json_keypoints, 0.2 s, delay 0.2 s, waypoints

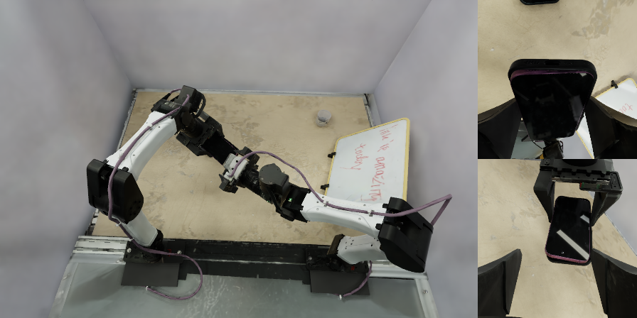R 241 58 221, 59 79 -14, 76 -50 41, 83. L 344 122 181, 30 -25 -92, 71 -58 40, 75. Camera -126 7 910, 49 3 -87, 4 -100 -1
{"right": {"points": [169.9, -36.5, 238.1, 201.7, 84.3, 199.9, 280.8, 32.5, 241.9]}, "left": {"points": [307.1, 152.1, 290.8, 377.4, 94.1, 199.3, 309.9, 149.6, 161.7]}}

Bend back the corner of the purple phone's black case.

{"right": {"points": [195.3, -8.3, 231.8, 232.3, 108.8, 187.8, 310.8, 50.7, 217.9]}, "left": {"points": [303.0, 157.2, 282.2, 356.0, 119.5, 177.8, 314.3, 149.1, 160.0]}}
